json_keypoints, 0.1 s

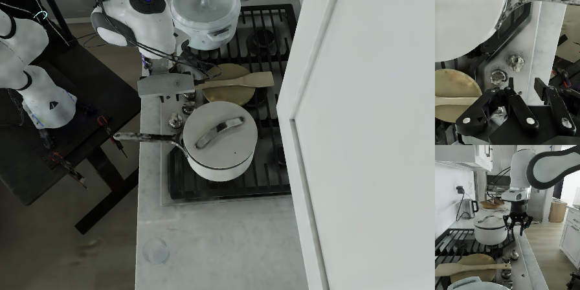R 466 213 160, 0 0 -100, -66 -75 0, 39. Camera 961 -126 983, -31 34 -89, 75 66 -1
{"arm": {"points": [466.4, 213.3, 279.6, 485.4, 235.5, 159.6, 446.7, 191.5, 159.7]}}

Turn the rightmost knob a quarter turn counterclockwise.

{"arm": {"points": [467.5, 213.3, 308.9, 486.1, 235.4, 188.9, 447.8, 192.0, 188.9]}}
